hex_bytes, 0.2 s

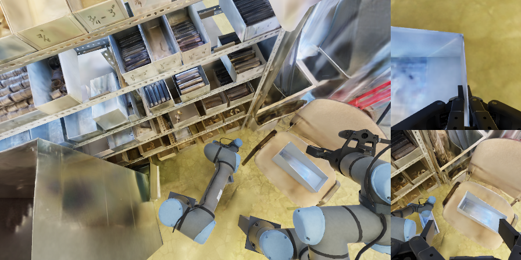R 402 666 163, 12 87 47, 97 0 -26, 88. L 74 1727 409, -49 86 -12, -17 4 98, 4. Camera 1760, -9 93 36, 100 10 0

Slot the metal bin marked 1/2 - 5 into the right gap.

8008008008008008000008208037C6800800800FF2
